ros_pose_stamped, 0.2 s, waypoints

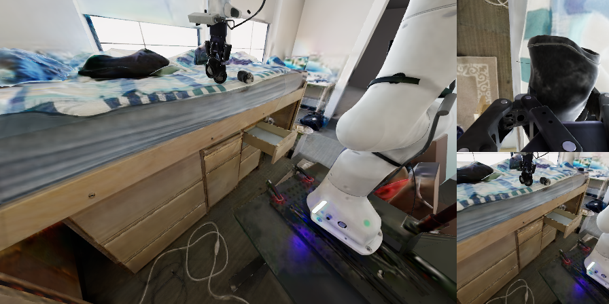R 620 115 30, 8 0 -100, 96 25 8, 51. Camera -48 488 111, 66 -46 -59, -54 -84 4
pose: {position: {x: 0.6195, y: 0.1151, z: 0.0297}, orientation: {x: 0.612, y: 0.790, z: 0.025, w: 0.031}}
gripper: {position: 0.0508}

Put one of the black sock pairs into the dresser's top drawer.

pose: {position: {x: 0.6174, y: 0.1164, z: 0.0340}, orientation: {x: 0.612, y: 0.790, z: 0.028, w: 0.024}}
gripper: {position: 0.0109}
